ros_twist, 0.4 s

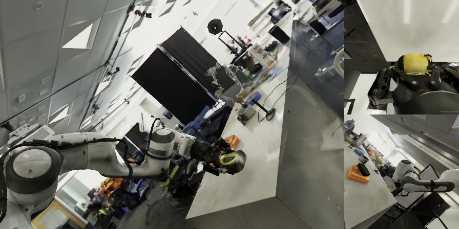R 617 59 70, 8 -58 -81, 98 18 -3, 82. Camera 200 -521 405, 56 83 -6, 53 -41 -74

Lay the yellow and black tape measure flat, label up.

twist: {linear: {x: 0.011, y: -0.051, z: -0.097}, angular: {x: -0.23, y: -0.06, z: -0.03}}
gripper: {position: 0.042}
